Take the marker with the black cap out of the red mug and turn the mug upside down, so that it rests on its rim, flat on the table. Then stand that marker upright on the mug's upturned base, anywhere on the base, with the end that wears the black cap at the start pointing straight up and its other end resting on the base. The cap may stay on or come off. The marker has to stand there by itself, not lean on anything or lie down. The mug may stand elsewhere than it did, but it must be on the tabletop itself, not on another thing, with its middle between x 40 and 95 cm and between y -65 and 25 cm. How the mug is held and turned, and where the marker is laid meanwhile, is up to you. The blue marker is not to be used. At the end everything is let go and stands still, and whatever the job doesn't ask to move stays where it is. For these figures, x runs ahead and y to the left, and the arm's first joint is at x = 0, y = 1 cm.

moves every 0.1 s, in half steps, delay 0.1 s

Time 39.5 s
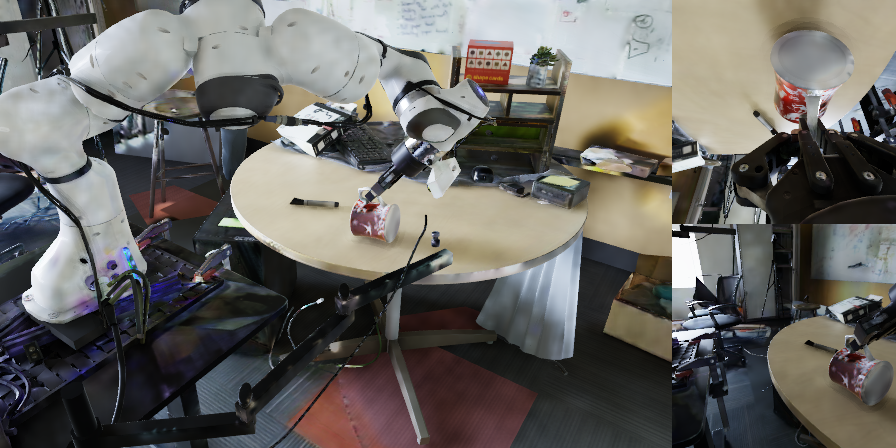C530 R523639524450581530451501413014e463538444

R439490518468496447490
R439496516468496447490
R442500514468496445490
R446506512468496445490
R448510512470496445490
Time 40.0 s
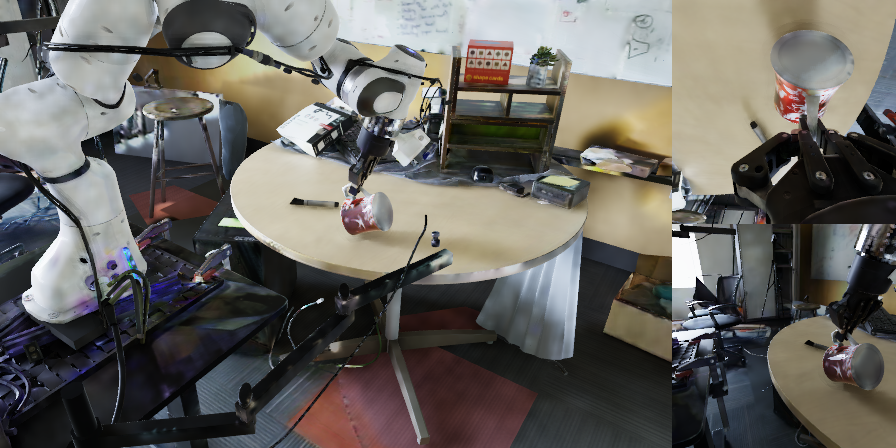C530 R513639528477596514451501413014e453519448

R452514515470496447490
R455518517470498447490e437424596
R459524517468498445490e443436606
R463528517470496445490
R465530519472496445490
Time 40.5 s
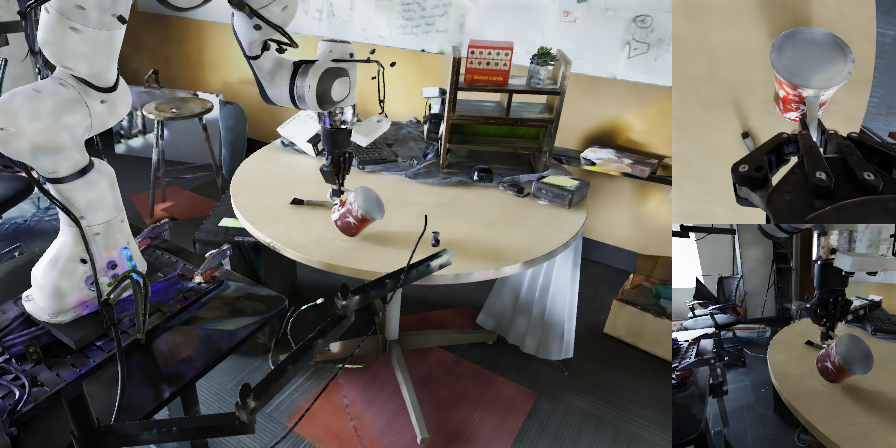C530 R503645530511599492452498413014e443506462

R471528527476496447490
R475528533478496447490
R479530541478496447490
R483530542478496447490
R489528542479496451490
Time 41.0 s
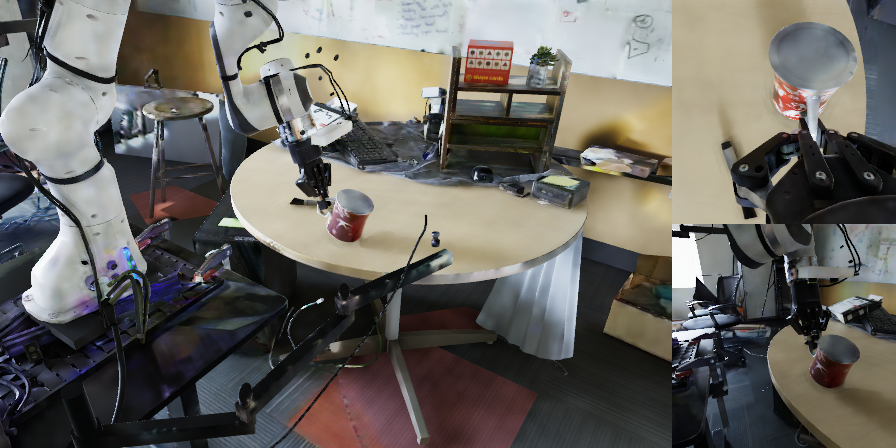C530 R496652530538589475451497413014e440505477

R497524546485496460490
R505522546489494466490
R511520546491494470490
R515518546493494472490
R515518550495494474490
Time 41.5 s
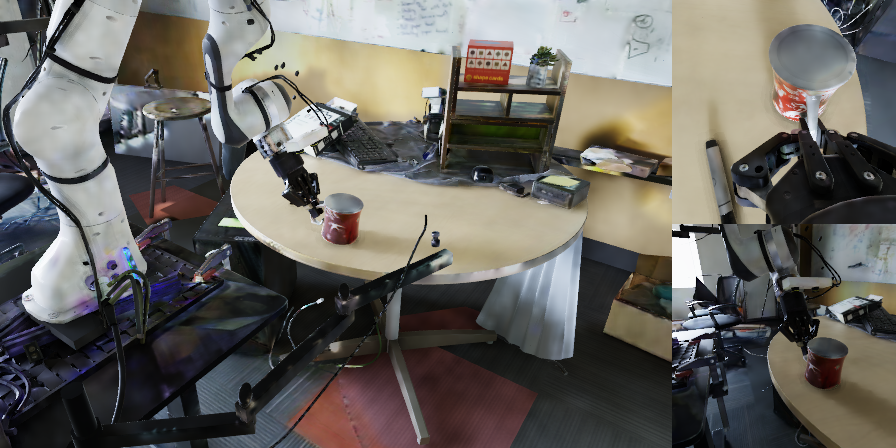C530 R493657530552579467450496413014e441508486

R514514552497494478490
R514516554499494478490
R514516554499492478490
R514514552501492482490
R514510552500492486490
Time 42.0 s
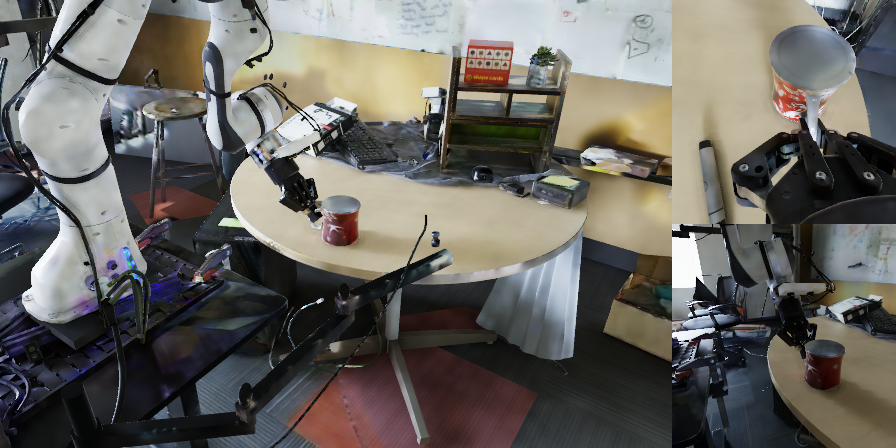C530 R493659530558573464450496413014e442511490

R514508552504494488490e507522530
R514506552504494490490
R514506552504494492490
R510506552504492492490
R509508546504494494490
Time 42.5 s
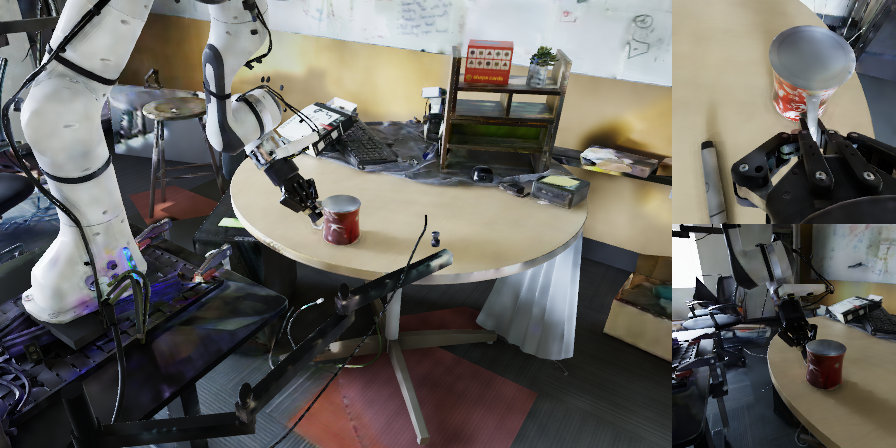C530 R494659532560572464451498413014e442512492

R505508534504496496490
R503506524
R502506516
R500506510
R498506506
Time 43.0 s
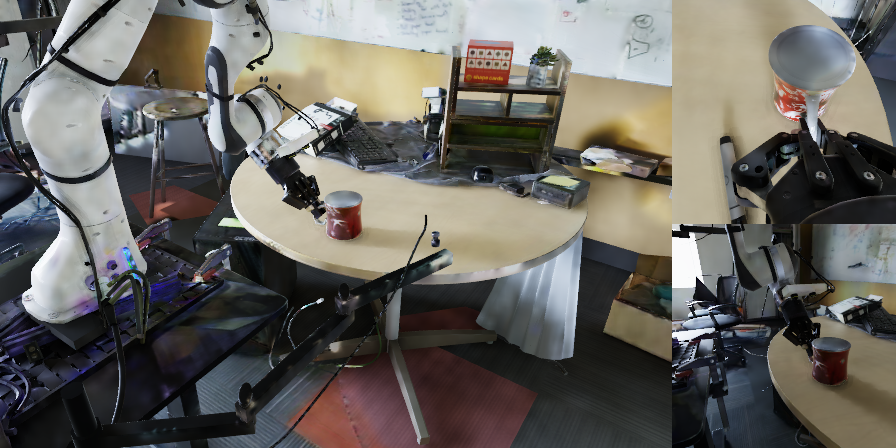C530 R496659536562571466453500412014e442513493

R496506502
R496506502
R494506500
R494506500500500502534
R494506500500500502534
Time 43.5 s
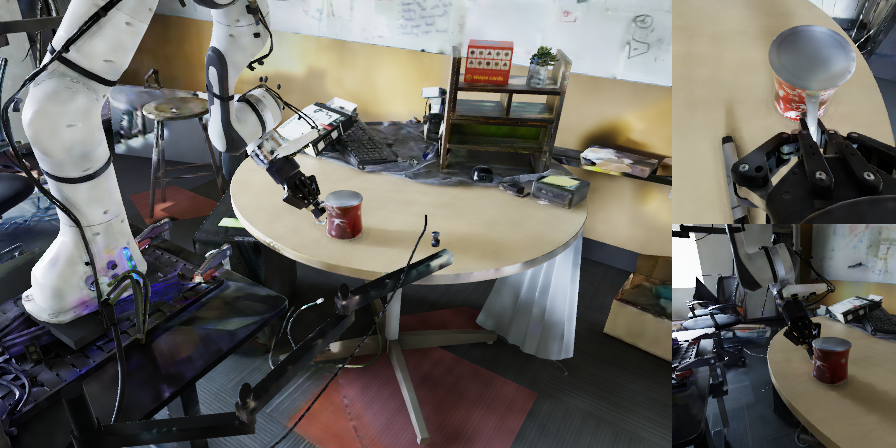C530 R496659537563570467453500412015e443514494

R494506500500500502533
R498500500500500500524
R492480506500500498516
R484466510500500498507
R463440529500492502500
